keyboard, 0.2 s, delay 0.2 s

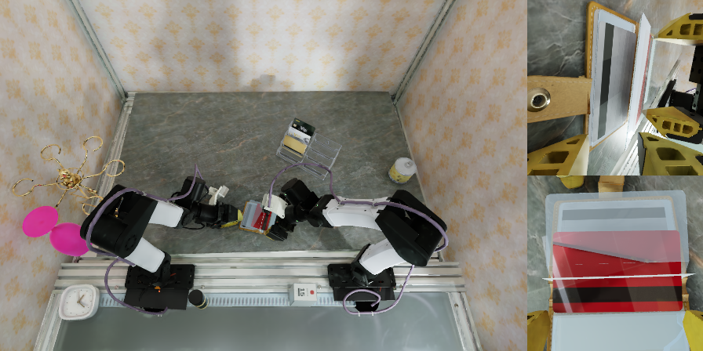R 47 938 368, -58 80 15, 27 2 96, 84. L -62 931 362, 87 49 1, 49 -87 -2, 27. Camera 960, 2 87 49, 100 -2 0

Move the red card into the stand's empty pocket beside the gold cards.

R> f1 x11
